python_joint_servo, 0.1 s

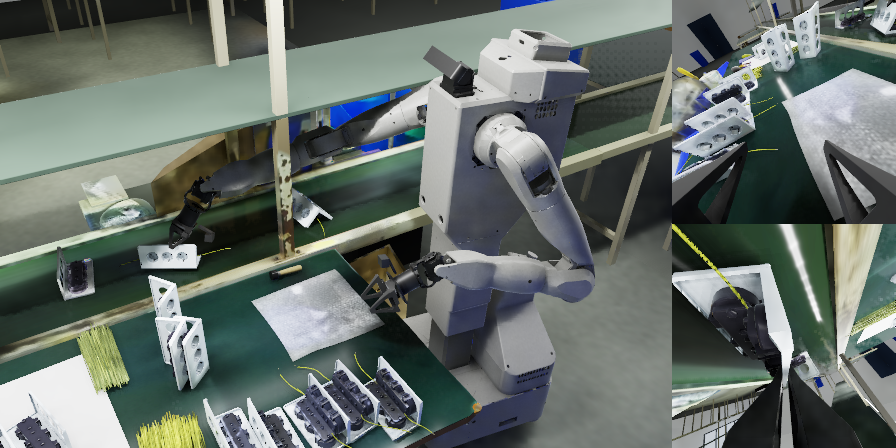R joints -63 -23 56 37 78 36 31, 920 -258 98, 59 9 -80, 32 89 33, 6. L joints -29 17 -1 -134 -5 37 0, 445 242 126, 93 -1 -37, -14 -94 -31, 90. Camera 977 1434 1281, -28 -78 -56, -94 34 0
right.servo_j([-1.105, -0.393, 0.979, 0.648, 1.367, 0.628, 0.534])
right.gripper.move(0.006)
left.servo_j([-0.511, 0.289, -0.022, -2.343, -0.087, 0.640, -0.003])
left.gripper.move(0.090)

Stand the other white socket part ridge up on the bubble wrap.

right.servo_j([-1.112, -0.459, 0.974, 0.746, 1.296, 0.647, 0.593])
right.gripper.move(0.000)
left.servo_j([-0.515, 0.288, -0.023, -2.341, -0.088, 0.635, -0.005])
left.gripper.move(0.089)
